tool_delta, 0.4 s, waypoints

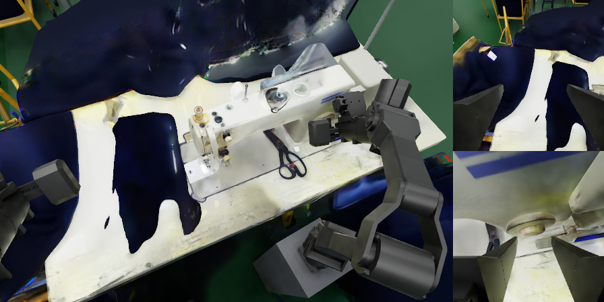R 275 609 376, -19 81 56, 97 8 21, 46. L -350 438 156, -36 65 67, 88 0 47, 86. Camera 718, 0 89 45, 100 0 0

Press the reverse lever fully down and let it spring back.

R489511491492513504458 L501500500500500500500
